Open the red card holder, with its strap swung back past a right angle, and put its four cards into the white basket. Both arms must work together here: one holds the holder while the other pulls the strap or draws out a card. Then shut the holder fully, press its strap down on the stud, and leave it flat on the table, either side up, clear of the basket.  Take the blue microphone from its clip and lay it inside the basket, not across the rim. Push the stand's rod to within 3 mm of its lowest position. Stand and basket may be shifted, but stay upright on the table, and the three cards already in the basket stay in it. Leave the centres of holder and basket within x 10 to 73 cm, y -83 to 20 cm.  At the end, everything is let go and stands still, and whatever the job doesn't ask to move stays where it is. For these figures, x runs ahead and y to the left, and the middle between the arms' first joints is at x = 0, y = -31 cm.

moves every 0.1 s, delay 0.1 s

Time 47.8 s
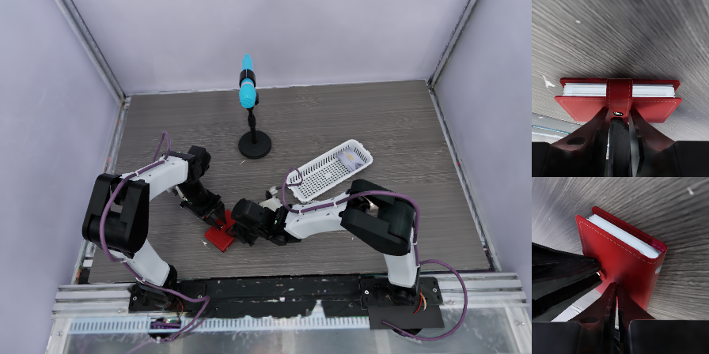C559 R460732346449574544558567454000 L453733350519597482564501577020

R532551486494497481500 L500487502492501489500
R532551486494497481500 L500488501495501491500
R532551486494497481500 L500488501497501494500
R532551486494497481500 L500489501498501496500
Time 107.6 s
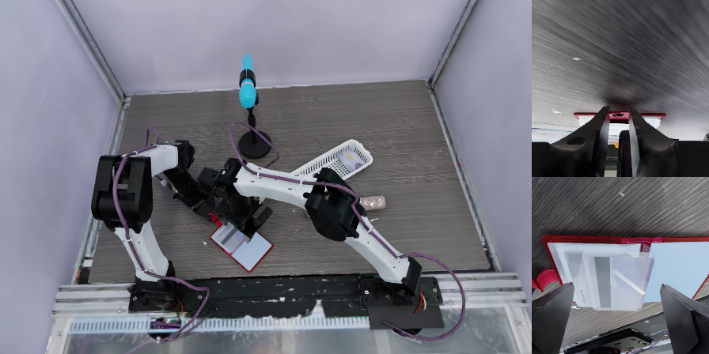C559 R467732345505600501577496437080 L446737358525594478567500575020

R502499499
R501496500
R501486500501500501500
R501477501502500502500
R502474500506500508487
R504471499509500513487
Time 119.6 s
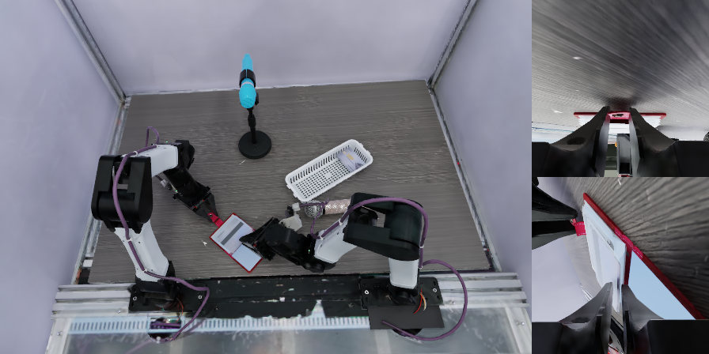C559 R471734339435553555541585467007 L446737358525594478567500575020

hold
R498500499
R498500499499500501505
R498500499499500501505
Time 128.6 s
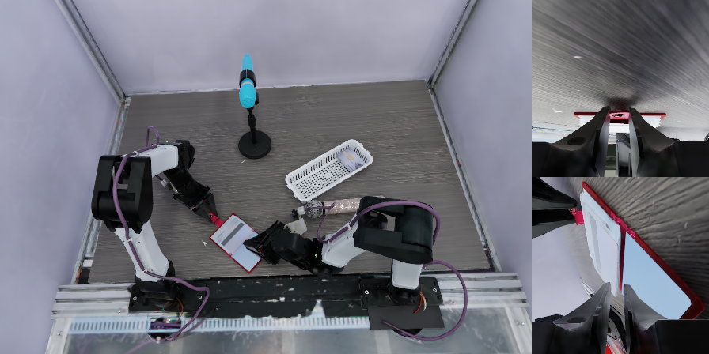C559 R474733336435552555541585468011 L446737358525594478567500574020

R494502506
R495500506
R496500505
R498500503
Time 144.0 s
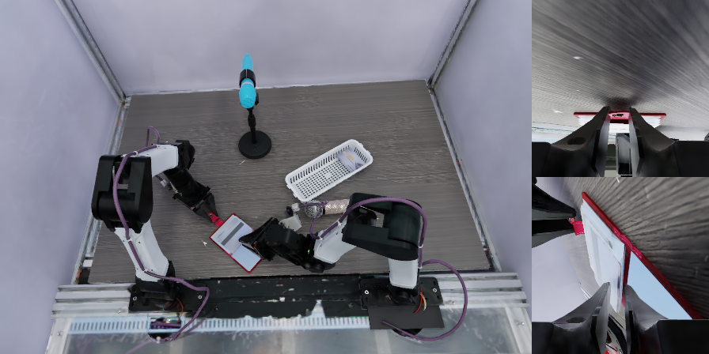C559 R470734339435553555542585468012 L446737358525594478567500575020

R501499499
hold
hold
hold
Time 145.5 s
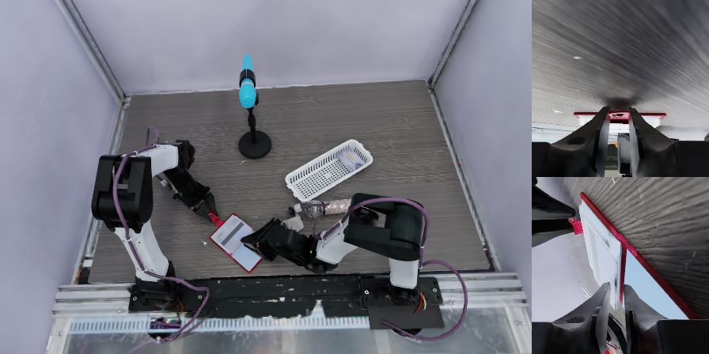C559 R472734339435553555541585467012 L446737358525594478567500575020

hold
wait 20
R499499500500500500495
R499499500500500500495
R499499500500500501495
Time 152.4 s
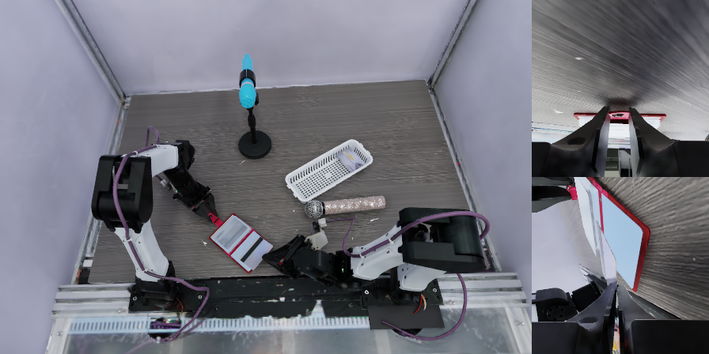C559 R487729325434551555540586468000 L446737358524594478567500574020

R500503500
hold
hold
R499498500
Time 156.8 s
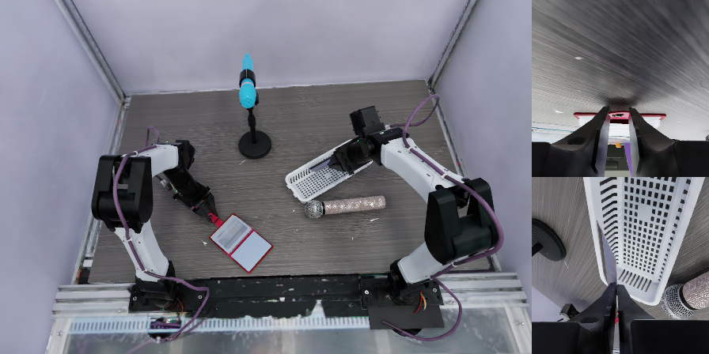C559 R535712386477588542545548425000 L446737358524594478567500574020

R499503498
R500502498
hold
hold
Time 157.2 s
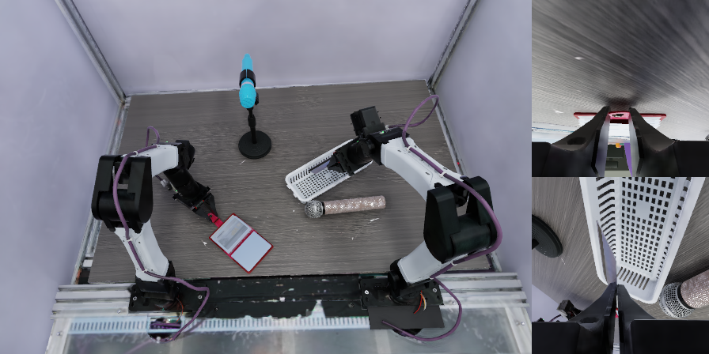C559 R534713385475588540546547425000 L446737358524594478567500574020

hold
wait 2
R501508500
R501516500
R501524500
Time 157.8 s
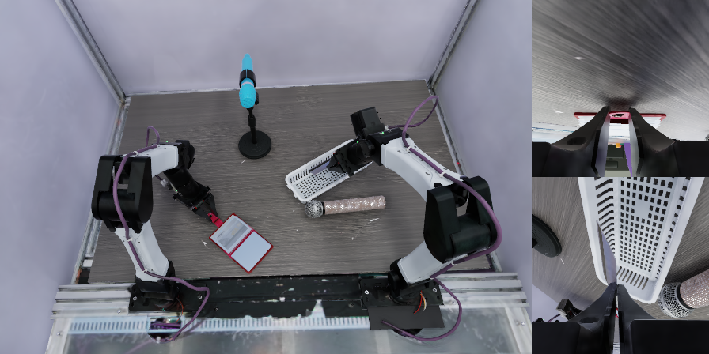C559 R534715385475588540546547425000 L446737358524594478567500574020

R500526502
R499521505
R499515506
R499507507503501501514
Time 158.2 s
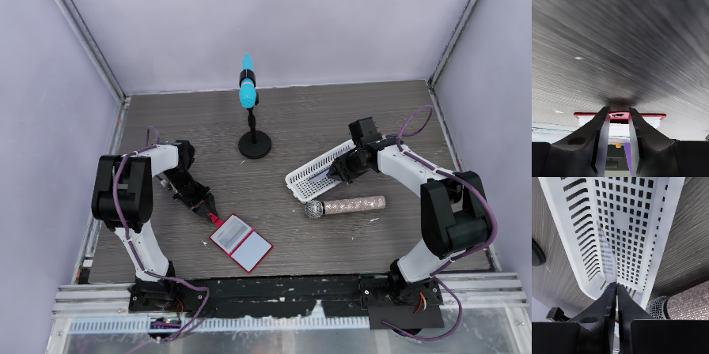C559 R535723384476589538547545424000 L446737358524594478567500574020

R499503506503501500505
R500501505502501500507
R500500503
R500501502500501500508
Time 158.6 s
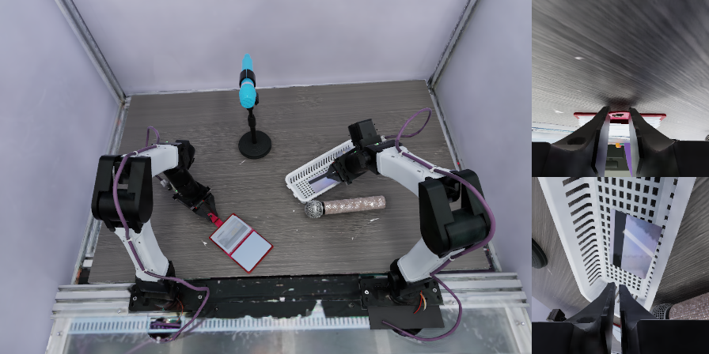C559 R534723385475588540546548425005 L446737358524594478567500574020

R500501501500501500506
R500496501500501500508
R500490500
R498478499499500500505
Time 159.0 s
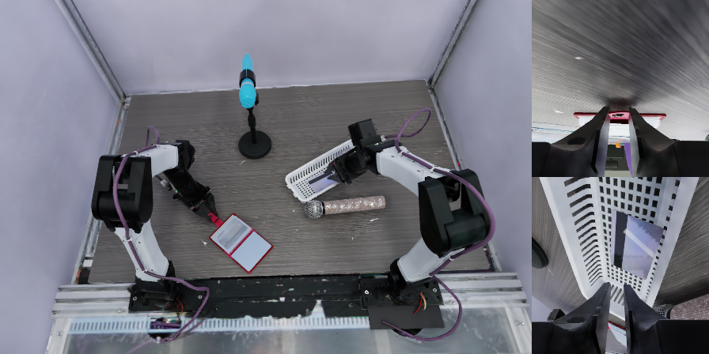C559 R534723385475588540546548425014 L446737358524594478567500574020

R496467499
R485461495498498498509
R475460489496496496508
R461470478492494493517
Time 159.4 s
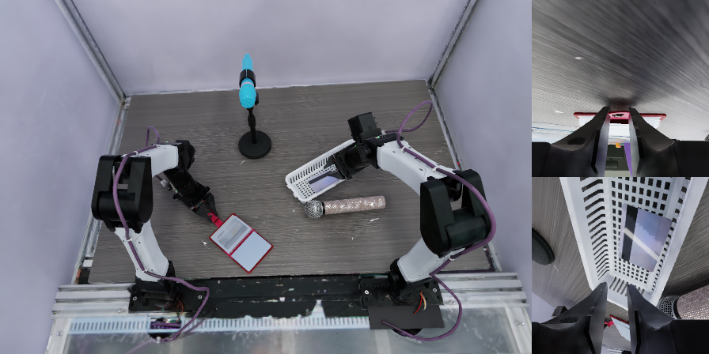C559 R532716386475589539548546425023 L446737358524594478567500574020

R451480470489493490512
R447494465486493487522
R447505463483494485514
R448508462482494483523
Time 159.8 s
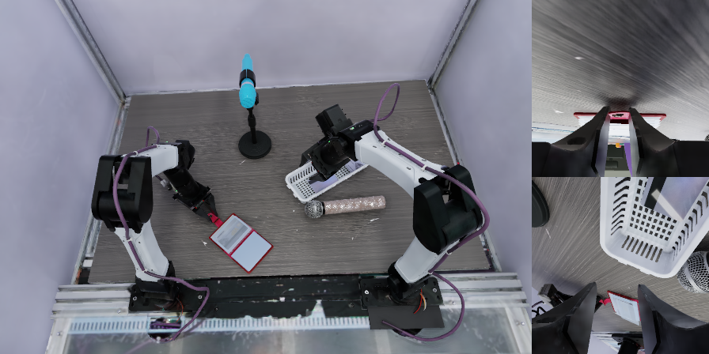C559 R512712378477593528561536430047 L446737358524594478567500574020

R449505463483495483513
R452502464485495483521
R455502464485495483512
R460503464486495483518
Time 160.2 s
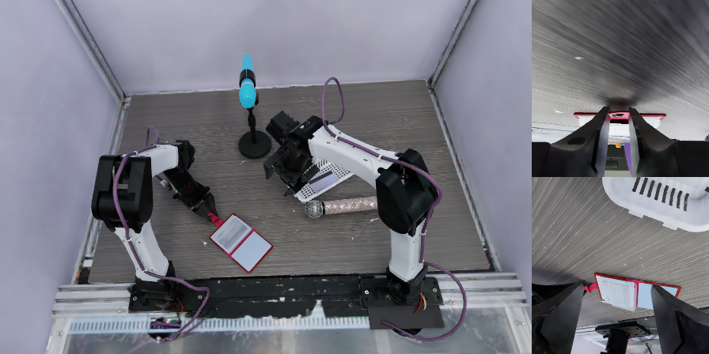C559 R492714369486598513572519433071 L446737358524594478567500574020

R464504464486496483510
R468511458487497482512
R470515453488498482505
R475522448490500482500
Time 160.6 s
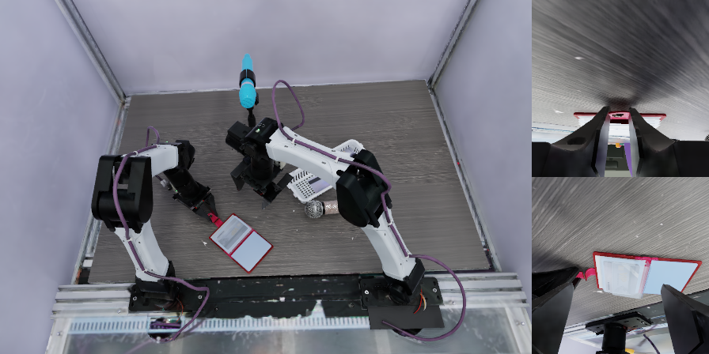C559 R475717361495600502578505438085 L446737358524594478567500574020

R479526447492502482500
R488525456494503485500
R493523467497504487500
R502518482498504490500
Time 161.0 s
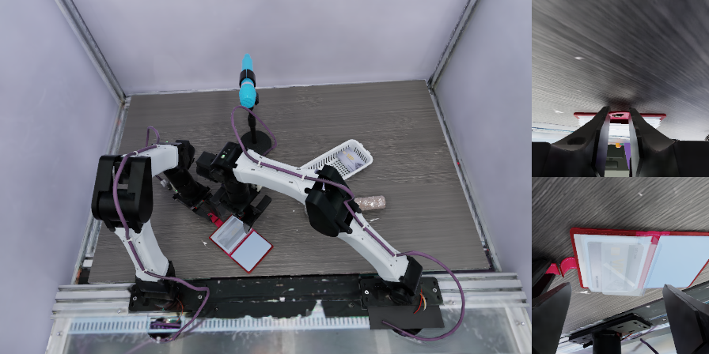C559 R465728346506600495580492440085 L446737358524594478567500574020

R505513492500504493500
R508505498501503495500
R508501498501503495500
R509499498501502495500
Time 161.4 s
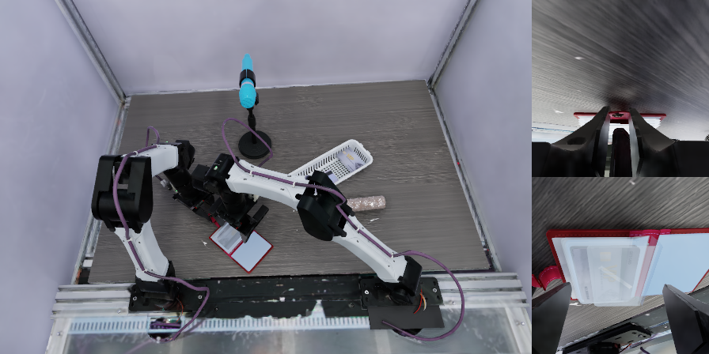C559 R465732345509599494578489439085 L446737358524594478567500574020

R508497498501502496500
R508497498501501496500
R508497498501501496500
R508497498501501496500
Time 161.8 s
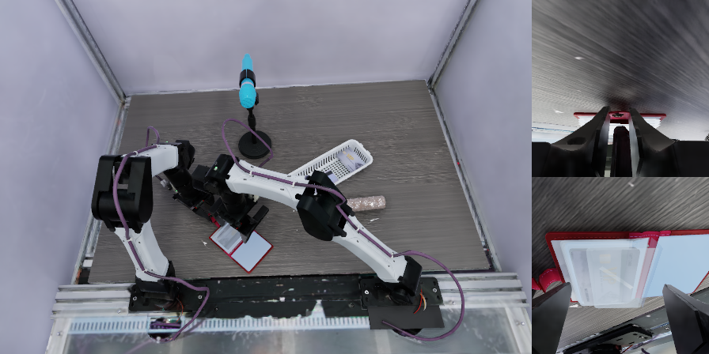C559 R465732345510599495578489438085 L446737358524594478567500574020

R506497498500501497500
R506497497
R504497498
R503497498
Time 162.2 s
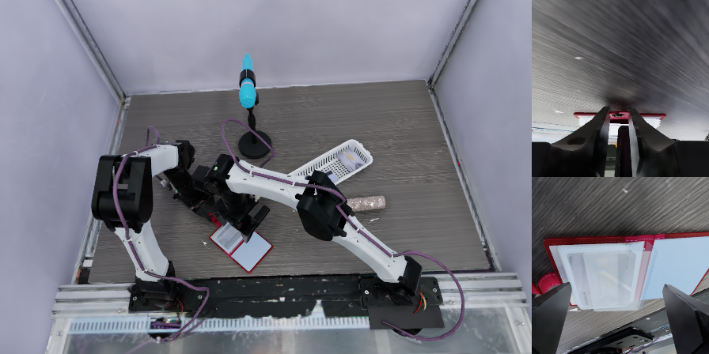C559 R466732345512599495577487437085 L446737358524594478567500574020

R501497499
R500497499
R499497500
R499498500
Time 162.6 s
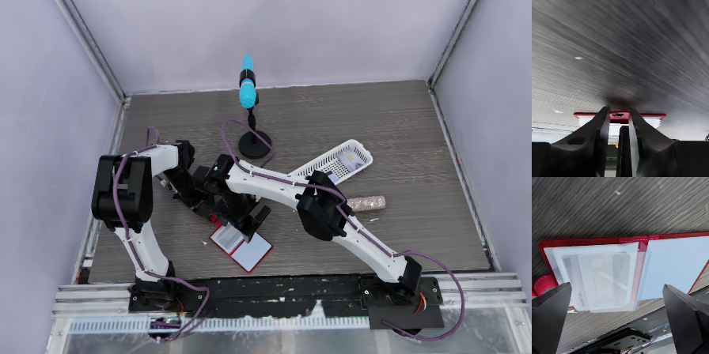C559 R467732345513599494577486437085 L446737358524594478567500575020

R499497500
R498498500
R498498500
R498498500
R499498501
R499498500
R499498500
R498498500
R498498500
R498497500
R498499500
R498501499
R498502499
R499504498
R501503497
R504502495
R505501493
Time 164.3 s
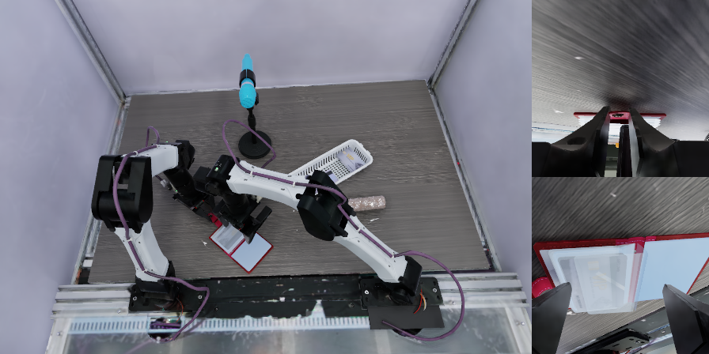C559 R468732344513599495577486437085 L446737358525594478567500575020

R505501493
R503502494
R502502493
R503502493
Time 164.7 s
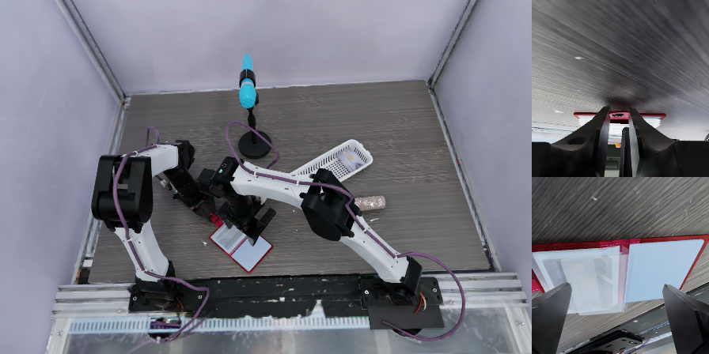C559 R470732342513599495577486437085 L446737358525594478567500575020

R502502493
R502502494
R501503495
R500504496
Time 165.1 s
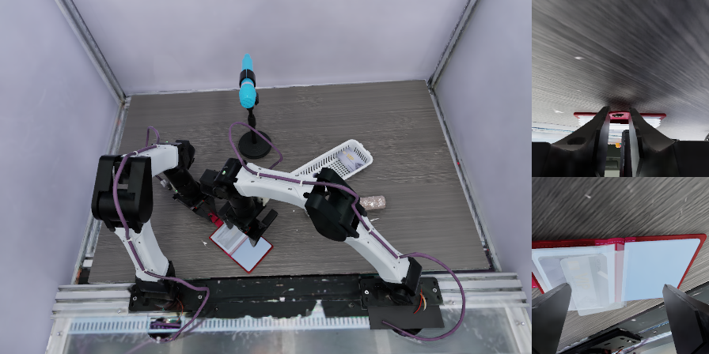C559 R471731342511599496577489437085 L446737358525594478567500575020

R500504495
R500504495
R500504496
R501504496
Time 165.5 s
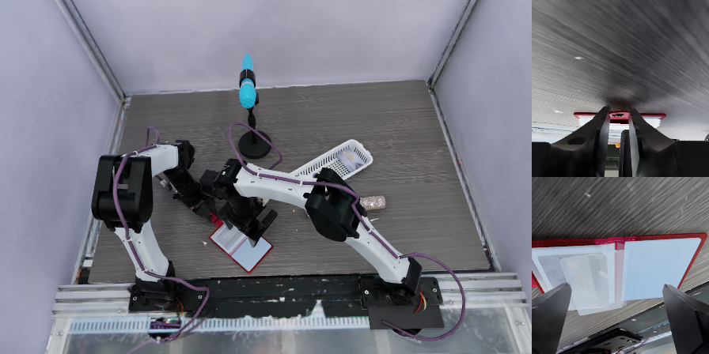C559 R470732341511599496577489437085 L446737358525594478567500575020

R502504497
R502504498
R502503498
R502503498
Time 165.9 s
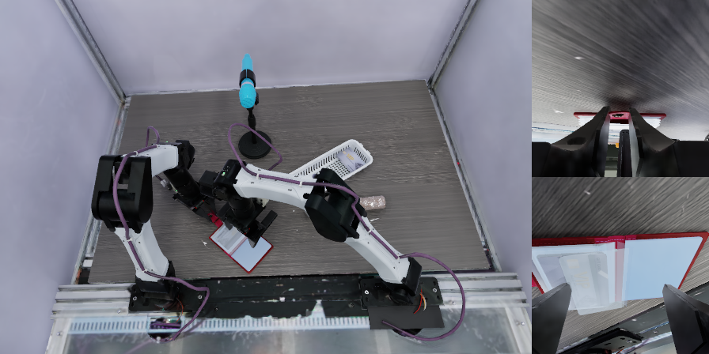C559 R470732341511599496576489436085 L446737358525594478567500575020

R502503498
R502503498
R502503498
R502503498
R502503499
R502503499
R502503499
R502503499
R502502499
R502502499
R502502499
R502502499
R503500498
R504498497
R505495497
R506493496
R507490495
R509486494
R513485490
R517484487
R524483481
R531481475
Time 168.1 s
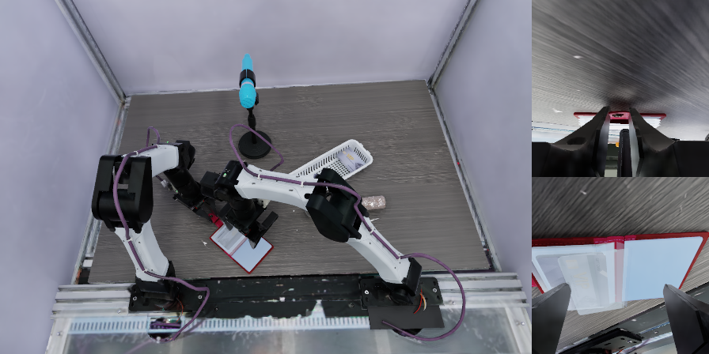C559 R471731340509599497576491435086 L446737357525594477567500574020

R539483470499499497500 L498499503
R547486465498499495500 L496499504
R551495463497498492500 L496499506
R552505462495498490500 L495499507503500502490
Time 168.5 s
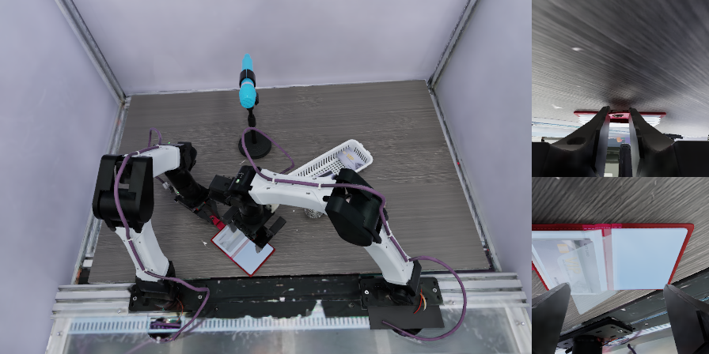C559 R476726336500600501575501434087 L447737356526593475567501574020

R548512467494497487500 L495499507503500502490
R543516471493497485500 L495499507503500502490
R535512478492497484500 L495499507503500502490
R532510482492497483500 L495499507503500502490
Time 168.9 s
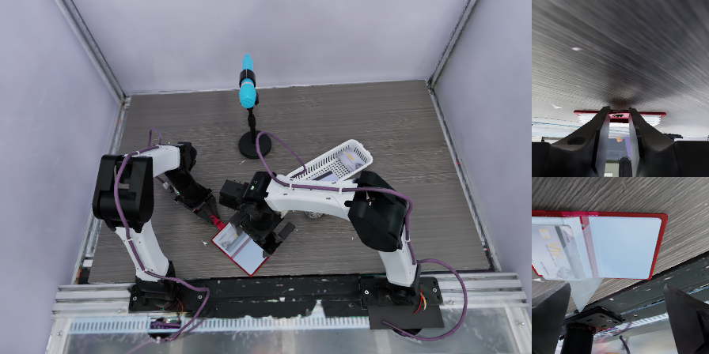C559 R479724333497600503575504434087 L447737356526593475567501574020

R524508489492497484500 L496499506503500502490
R515507496493497485500 L496499506503500502490
R501510508495497488491 L496499506503500502490
R490513517497497492491 L496499506
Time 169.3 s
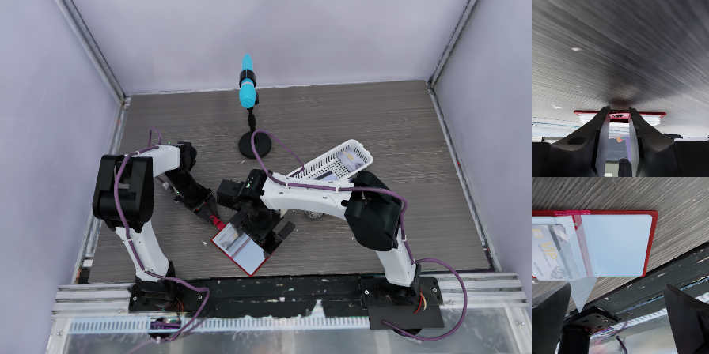C559 R479723332504600500575497434084 L447737356526593475567501574020

R492514517498497494493 L496499506
R489513519499497496493 L497499506
R486510522500497498493 L497499505
R488506520500498498495 L497499505
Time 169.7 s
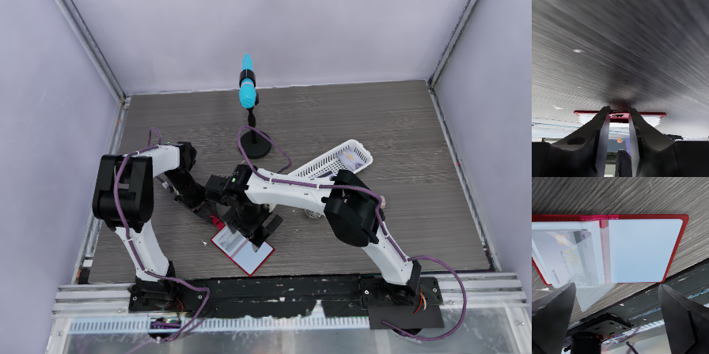C559 R472726337506600499576495435073 L447737356525593475567501574020

R485505521501498500494 L498499504
R482498524503499503494
R474491530505500508495 L505500497
R475490531505501508500 L505500497
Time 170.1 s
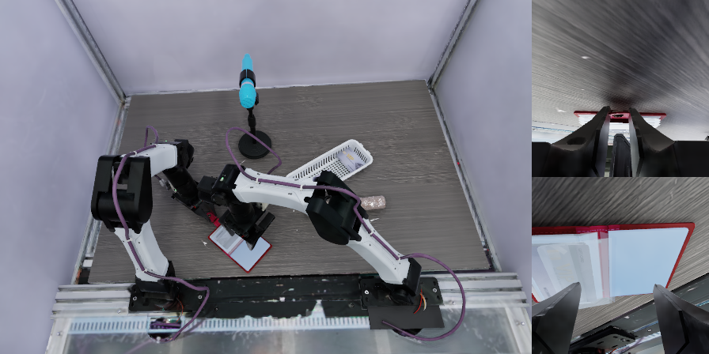C559 R469730339511599497577490438066 L445737358523595478566501575020

R481494528505501507500 L505500497
R484497525505501506500 L504500497
R487499522505501506500 L504500497
R486497522505501506500 L504500497
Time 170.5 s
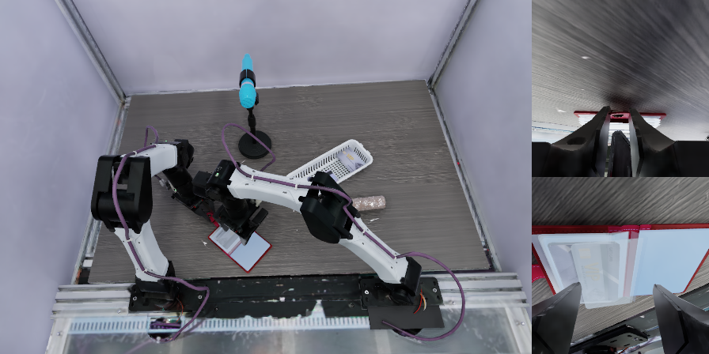C559 R466732342510599497578490438066 L445737358523595478566501575020

R487497522505501507500 L504500497
R487498521505501507500 L504500497
R490499520505502507500 L503501497
R490500520505502507500 L503501497
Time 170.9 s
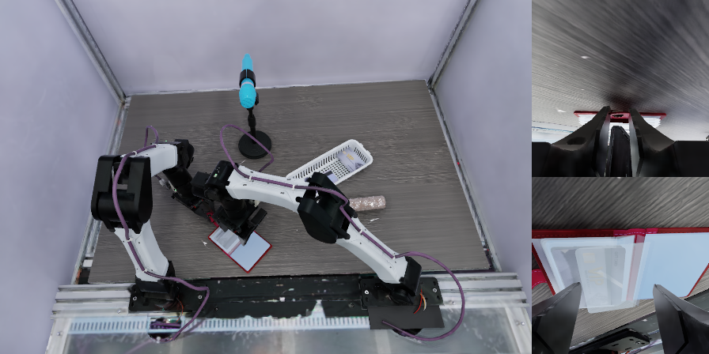C559 R465733342511599497578490438066 L445737358523595478567501575020

R490500520505502507500 L502501497
R491499519505502506500 L502501498
R491499519505502506500 L502500497
R491499519505502506500 L502500497
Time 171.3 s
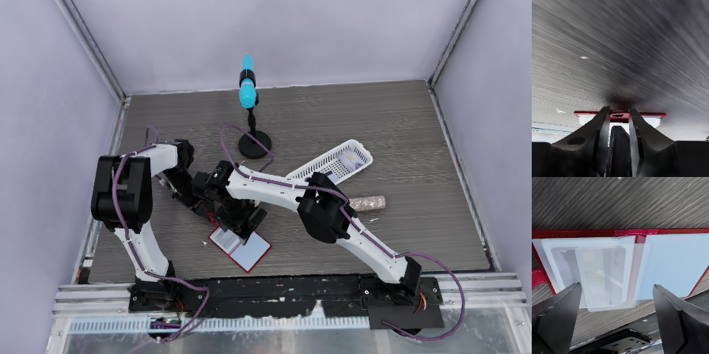C559 R465733342510599497578490438066 L445737358523595478567501575019

R491499519505502506500 L502500497
R492499518505502506500 L502500498
R493499516505501505500 L502500498
R495498512504501503500 L502500498
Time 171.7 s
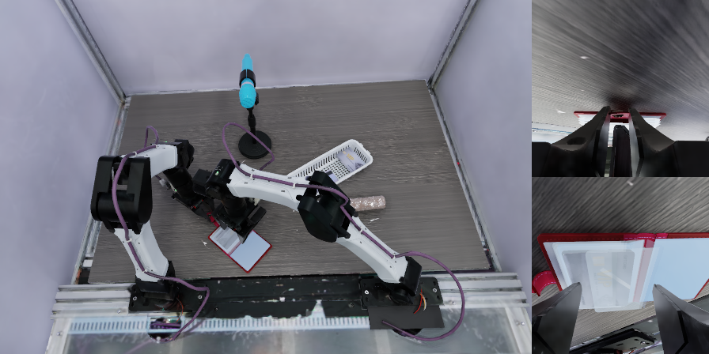C559 R464733345507600498578493437066 L445737358523595479567501575020

R496498508504501502500 L502500498
R498498505503500501500 L502500498
R499498502 L502500498
R499497501 L502500498
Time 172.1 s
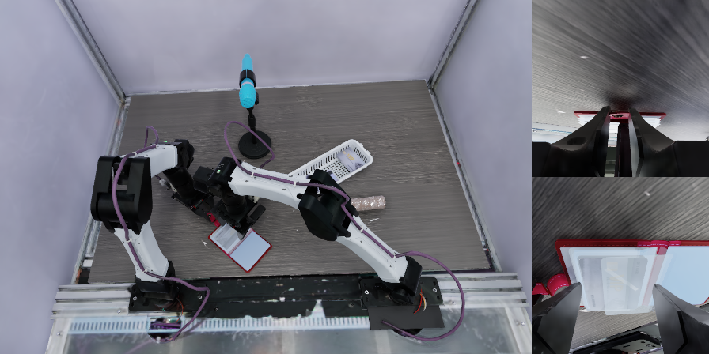C559 R463734347505600500577496437066 L445737358523595479567501575020

R500497501 L502500498
R500497501 L502500498
R500497501 L502500498
R499497501 L502500498
R500497501 L502500498
R499497501 L502500498
R500497501 L502501498
R498493502 L502500498
R497489504 L502500498
R499487502500499499505 L502500498
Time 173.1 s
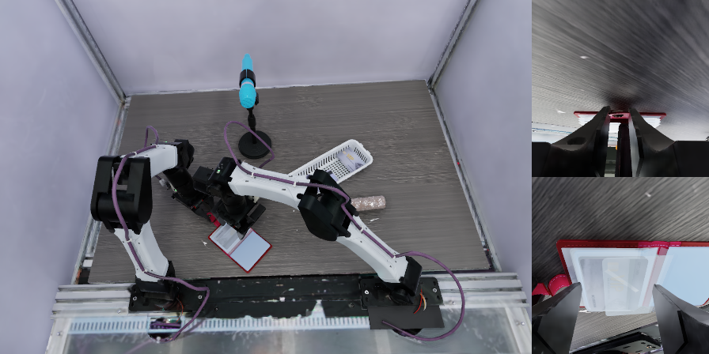C559 R463733348505600504577498437066 L445737358523595479567501575020

R501488496495499497505 L502500498
R508496488491499493515 L502500498
R512502484488499491511 L501501498
R516509481487499490512 L501500498
